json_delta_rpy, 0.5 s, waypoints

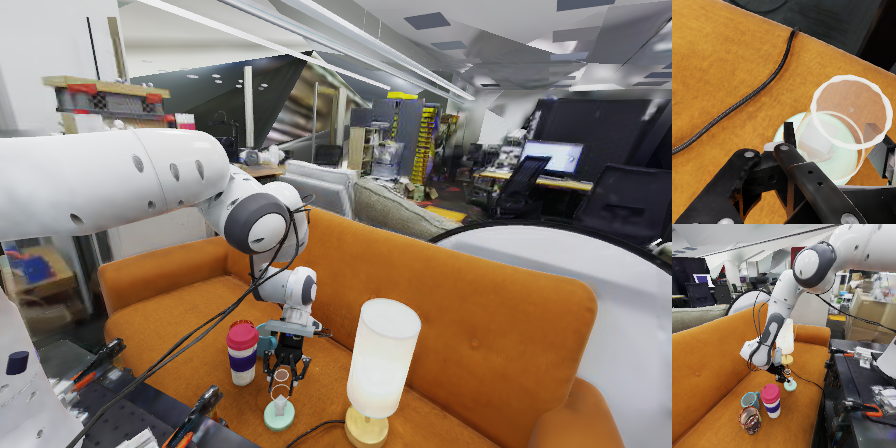R 426 -118 96, -69 -17 -70, -25 97 1, 53. Camera -56 -428 799, 88 33 -34, 38 -92 7

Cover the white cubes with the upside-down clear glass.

{"arm": {"position": {"x": -10.4, "y": -5.1, "z": -34.9}, "rotation": {"roll": -0.6, "pitch": -1.0, "yaw": 0.5}}}
